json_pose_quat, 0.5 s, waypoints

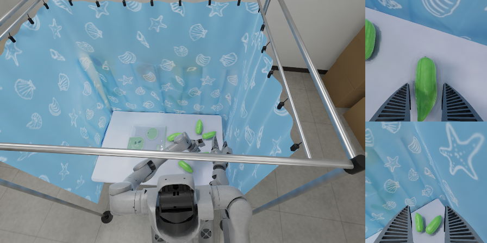R 399 -277 344, 91 -21 -37, -37 -83 -42, 71. L 428 -174 48, 2 -41 -91, -98 -21 7, 67. Camera -143 -28 1417, 55 -1 -84, -6 -100 -2
{"right": {"position": [0.399, -0.277, 0.344], "rotation": [0.065, -0.777, 0.282, -0.559], "gripper": 0.071}, "left": {"position": [0.428, -0.174, 0.048], "rotation": [0.157, 0.764, -0.610, 0.141], "gripper": 0.067}}

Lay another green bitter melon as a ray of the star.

{"right": {"gripper": 0.072}, "left": {"position": [0.429, -0.179, 0.037], "rotation": [0.160, 0.762, -0.611, 0.144]}}
